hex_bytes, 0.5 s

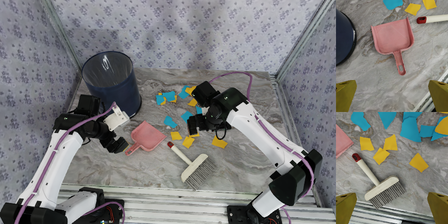R 141 682 369, -4 98 20, 99 1 16, 93. L -198 699 352, 37 88 30, 62 1 -78, 93. Camera 884, -1 84 55, 100 1 0

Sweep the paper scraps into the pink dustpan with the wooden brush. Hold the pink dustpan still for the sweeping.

8018007F98007FF8000008097FD7FF800805812000
